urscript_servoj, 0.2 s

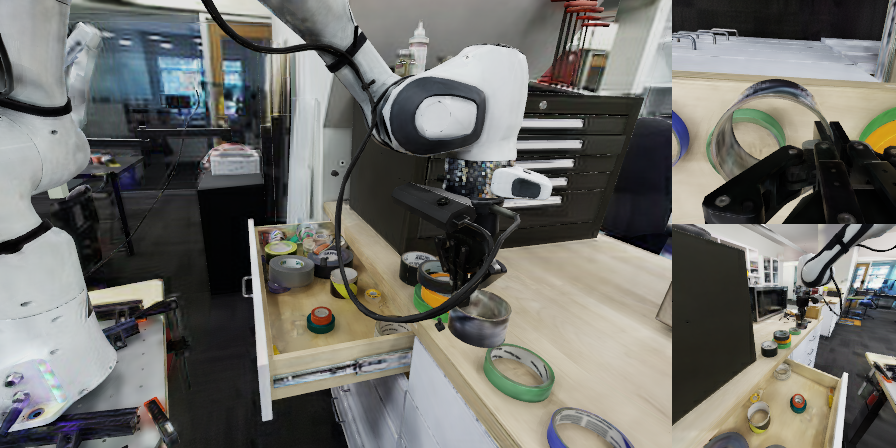R joints -24 19 0 -115 -2 137 -12, 561 -248 104, 1 -4 -100, 17 99 -4, 3. Camera 180 -539 388, 44 82 -36, 88 -47 2
servoj([-0.4134, 0.3362, 0.0049, -2.0003, -0.0407, 2.3831, -0.2181])
rq_move(247)

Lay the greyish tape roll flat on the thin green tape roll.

servoj([-0.4473, 0.4575, 0.0146, -1.8052, -0.0016, 2.2808, -0.2869])
rq_move(254)
